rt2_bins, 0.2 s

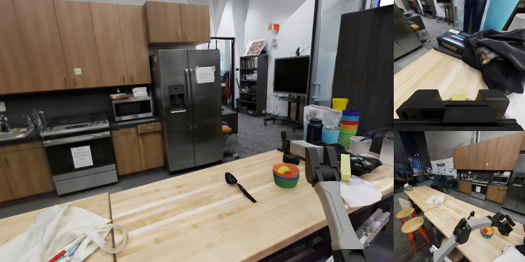R 526 -365 26, 43 -72 -55, -86 -51 -1, 26. Camera -213 547 572, 87 -41 -29, -44 -90 -6

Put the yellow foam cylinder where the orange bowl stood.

0 123 137 130 129 128 126 255
